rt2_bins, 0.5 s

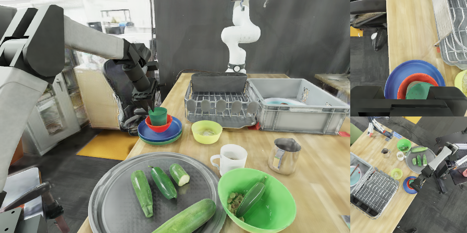R 414 343 114, 41 31 -86, 73 -67 11, 25. Camera 242 -279 405, 37 81 -46, 90 -43 -5

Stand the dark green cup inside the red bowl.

0 105 109 165 128 128 128 169
